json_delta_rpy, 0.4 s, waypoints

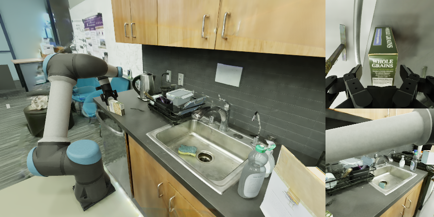R 395 554 205, 6 -37 -93, 98 18 0, 70. Camera -130 -598 695, 62 67 -41, 73 -68 0

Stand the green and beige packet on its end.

{"arm": {"position": {"x": 2.2, "y": -4.6, "z": -6.2}, "rotation": {"roll": 0.0, "pitch": 0.0, "yaw": -0.1}, "grip": 0.34}}
